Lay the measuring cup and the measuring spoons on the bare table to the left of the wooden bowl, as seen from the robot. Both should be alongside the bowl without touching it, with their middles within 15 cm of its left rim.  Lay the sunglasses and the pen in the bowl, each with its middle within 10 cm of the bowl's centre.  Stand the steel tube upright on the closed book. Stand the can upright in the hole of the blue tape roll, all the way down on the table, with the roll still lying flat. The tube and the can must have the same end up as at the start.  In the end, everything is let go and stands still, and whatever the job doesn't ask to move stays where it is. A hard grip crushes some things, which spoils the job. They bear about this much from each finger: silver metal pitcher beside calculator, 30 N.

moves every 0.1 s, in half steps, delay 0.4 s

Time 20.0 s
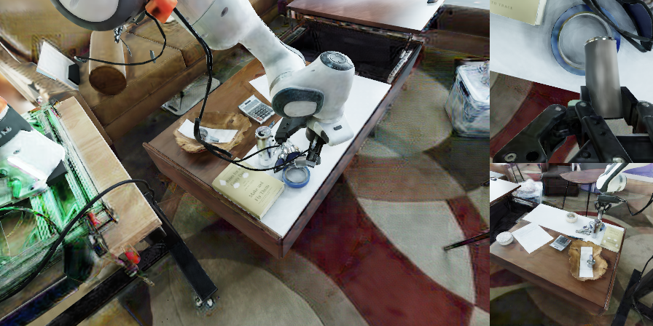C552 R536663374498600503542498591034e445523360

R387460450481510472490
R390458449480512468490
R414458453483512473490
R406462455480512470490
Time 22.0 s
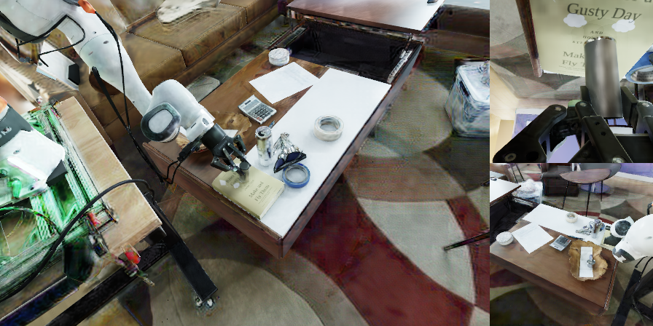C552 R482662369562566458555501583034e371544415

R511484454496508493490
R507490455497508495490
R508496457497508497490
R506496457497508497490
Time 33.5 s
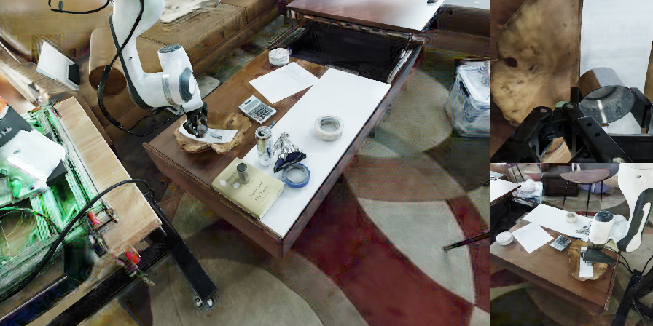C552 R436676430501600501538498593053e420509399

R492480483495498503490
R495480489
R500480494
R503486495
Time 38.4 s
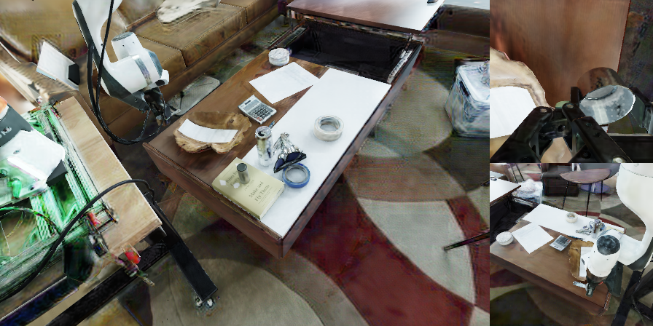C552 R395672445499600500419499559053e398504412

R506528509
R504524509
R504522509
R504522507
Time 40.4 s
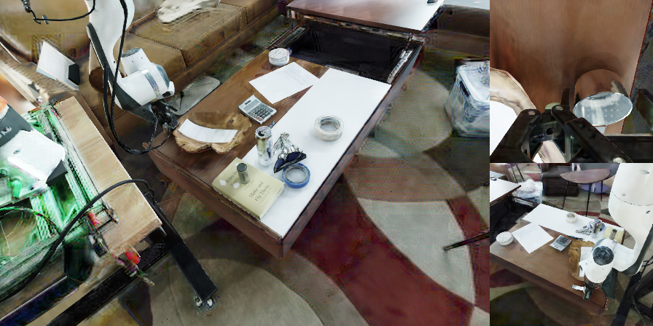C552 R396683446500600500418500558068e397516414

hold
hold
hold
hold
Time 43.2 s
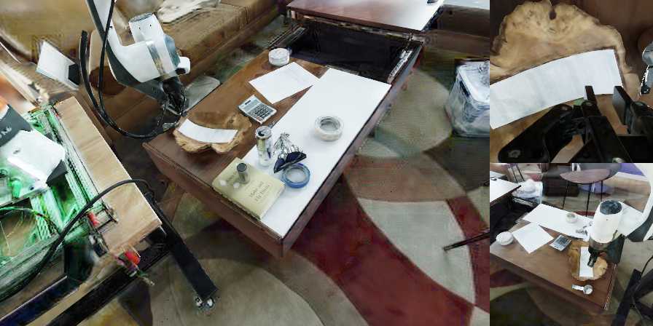C552 R422655436500600501423499564025e417489396

R548470459499508504500
R549470457499508504500
R559470454497508505500
R546472462499506504500
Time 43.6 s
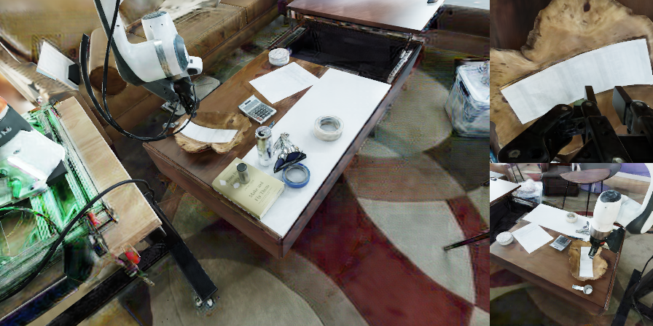C552 R432653431500600501425499567025e424488388

R550472461499506504500
R552474462499508504500
R562474460499508504500
R548478469499506504500
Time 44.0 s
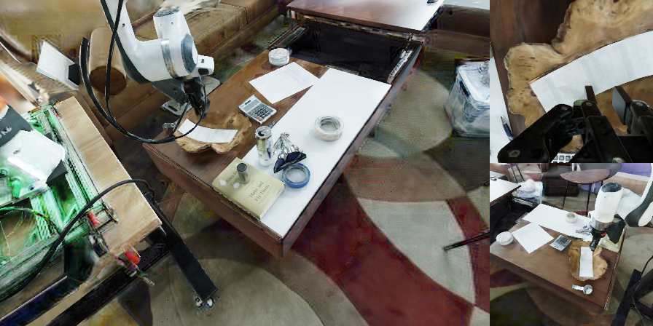C552 R443651425499600501429499570025e430486379

R554478468499506504500
R558478467499506504500e510488458
R567476465499508504500e510488456
R551480473499506504500
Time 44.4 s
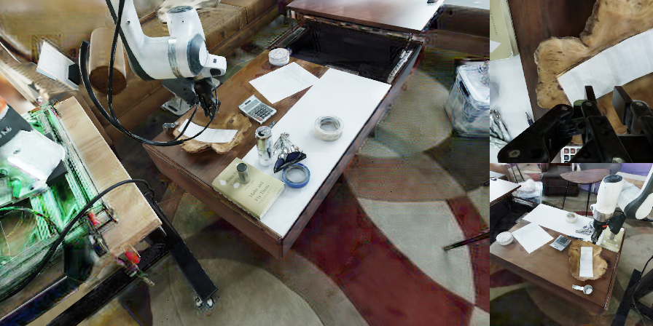C552 R452648420498600501431498572025e434485371

R553480472499506504500
R555480472499506504500
R566480467501506504500
R551484475501506504500
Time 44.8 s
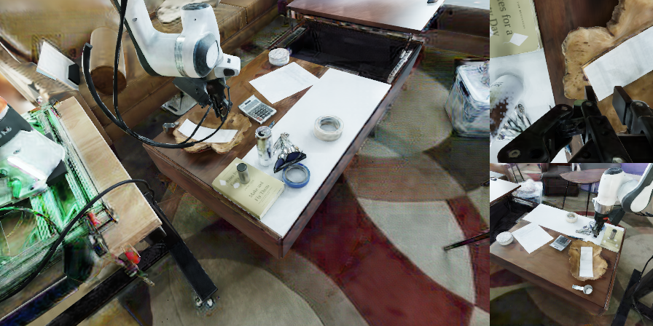C552 R464645414498600501435498576025e437484362

R555484472501506504500
R557486473501506506500
R565484471501506506500
R551490481501506506500
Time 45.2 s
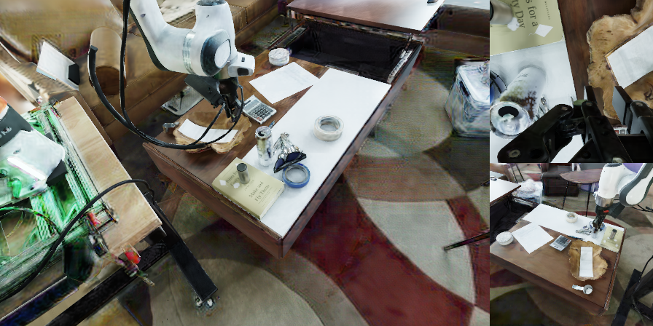C552 R473643410497600501437498578025e439484357

R553494481501506506500
R555496480501506506500
R565496480504508507500
R550500487504506507500
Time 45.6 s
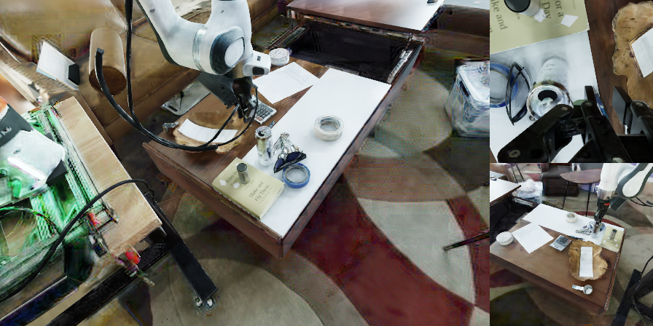C552 R485639403497600500440498580025e440483350

R554502486504506507500
R558506484504506507500
R567504481506506507500
R553506491506504507500
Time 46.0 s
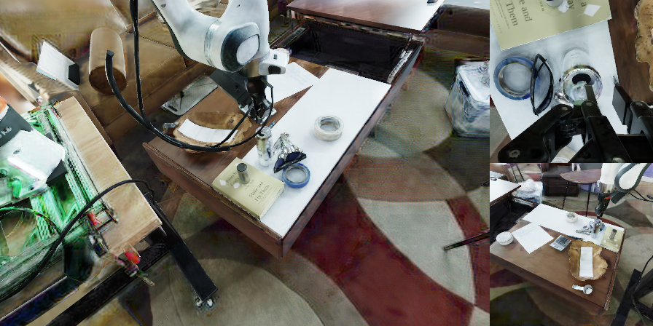C552 R495636398497600500444499583025e441484346

R555520490506506507500e516542498
R557532490506506507500e519556503
R567542487506508507500
R554540493503504505500
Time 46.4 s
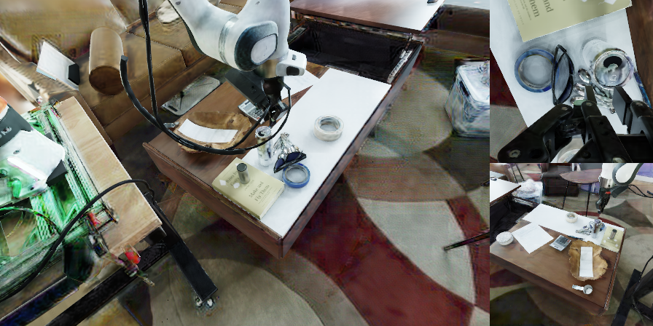C552 R505635392496600500447498585025e442487342

R548560494
R541578498
R541594500
R531580507
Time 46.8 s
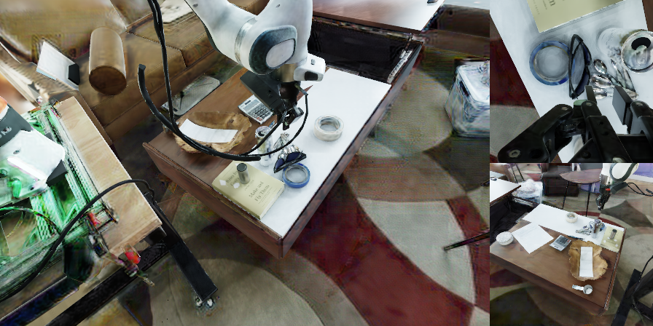C552 R514636388495600501450497587025e444492340

R522584513
R515580517
R509576520
R507568521
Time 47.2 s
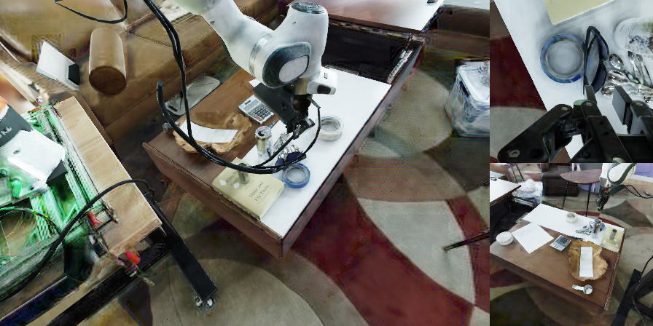C552 R521644384494600501452496587025e447501339

R507560519
R507546519
R504538517
R502534518
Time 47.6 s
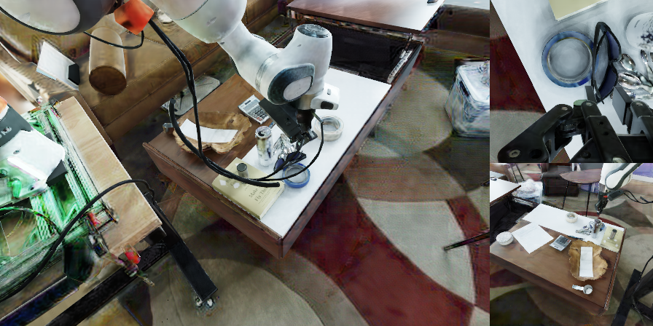C552 R523653383494600502452495588025e448510340

R500532518
R500532518
R499534519
R499534519
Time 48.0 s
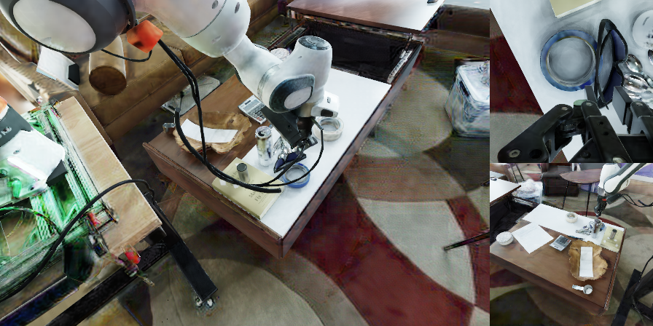C552 R524659383494600502452495588025e449516341

R498528517
R498522517
R498516517
R496512517
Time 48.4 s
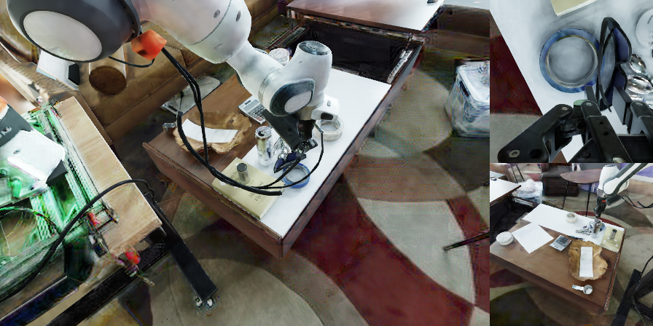C552 R524662383494600502452495588025e448519341

R496512517
R496510517
R497508513
R499504504
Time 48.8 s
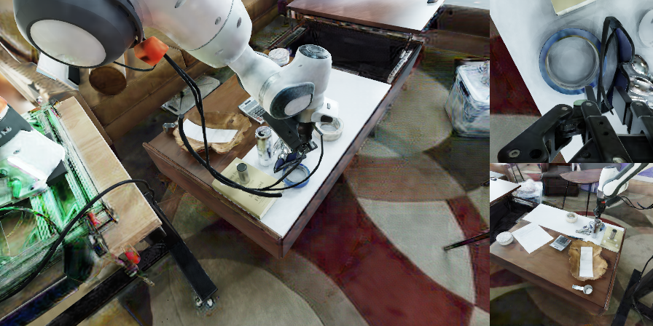C552 R524663383494600502452495588025e448521342

hold
R502500493
R500500494
hold
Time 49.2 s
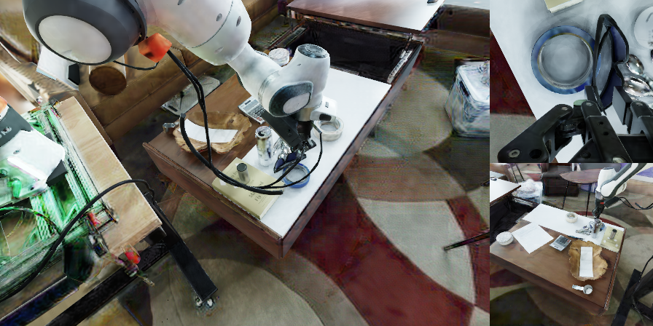C552 R523665386493600502450495587025e448522345

hold
hold
R495522503
R493544506502498500500
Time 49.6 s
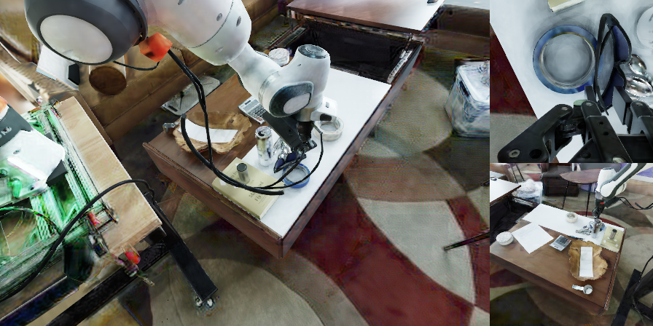C552 R524665385493600501450496587025e448522345

R494564508502496500500
R497576511502494500500
R503570512501494498500
R508562515
R512542514
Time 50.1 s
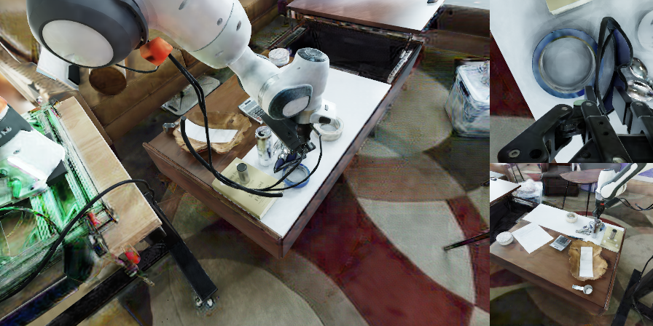C552 R523667385492600501450495587025e448524345

R513528511
R513514511
R513506509e494512518
R511502510500500498475
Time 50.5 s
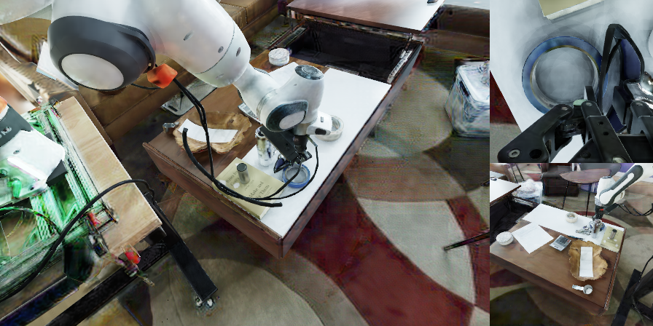C552 R521677385491600502448494585025e447533346

R508500508500500498475
R508500506497498497478
R505500505497498497487
R505502503498500499495
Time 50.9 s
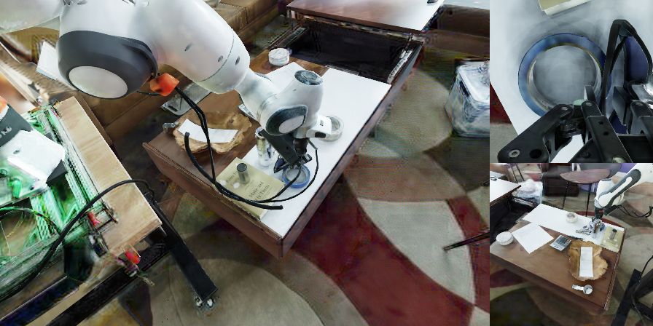C552 R521680385492600503448494585024e446537347

R502500501500500498495
R502500500500500498495
hold
hold
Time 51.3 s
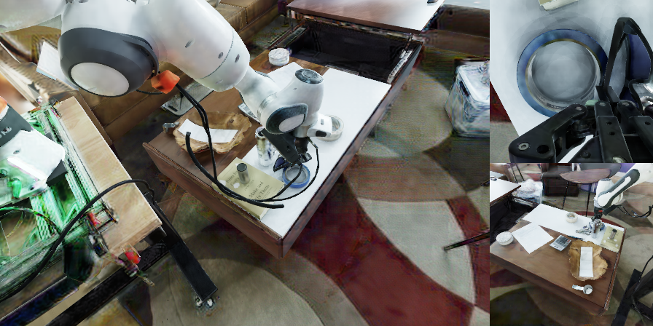C552 R522680386492600502448494585005e446537348

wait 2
R500484500
R500468500
R496434501
R492400500
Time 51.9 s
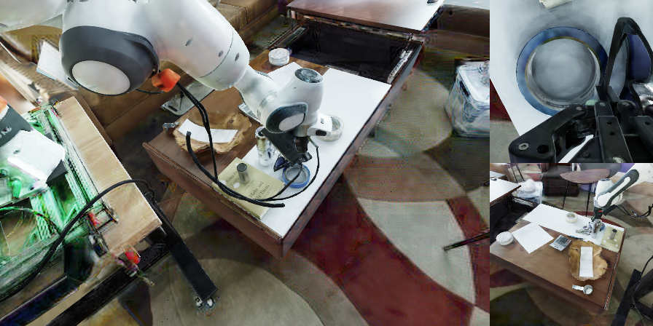C552 R522680386493600502448495585005e445537349

R487374497
R480360493
R473390490500502506495
R465424490500502506495
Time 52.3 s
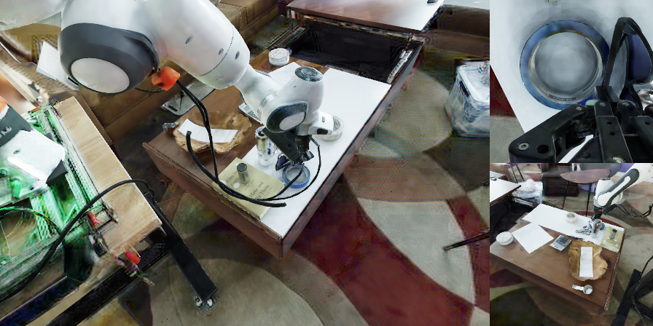C552 R524677387495600502447495585005e446535349

R459458494500502508495
R460478498500502508495
R465484500501502506495
R473484500501502506495
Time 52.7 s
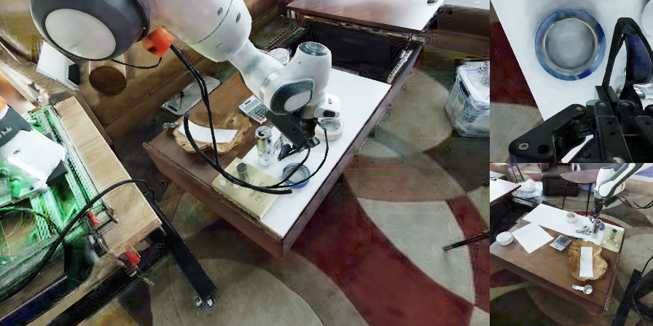C552 R527663387497600502447497585005e448522347

R478482501
R482486500
R484494500
R487500499
